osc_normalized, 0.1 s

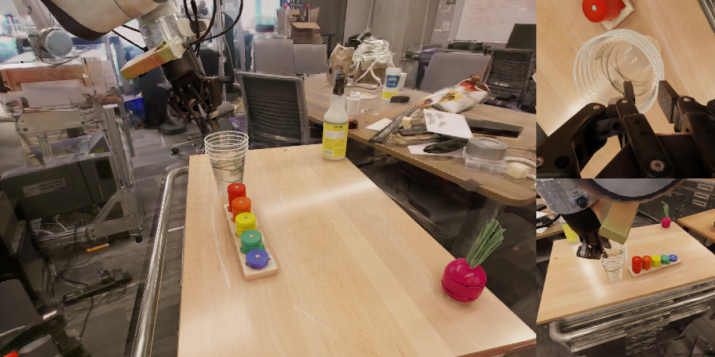R 584 201 159, 15 -37 -92, -32 86 -40, 28. Camera 208 -328 363, 64 61 -46, 68 -73 -1

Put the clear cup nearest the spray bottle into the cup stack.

[-0.002, 0.003, 0.095, 0.001, 0.004, -0.002, -0.55]
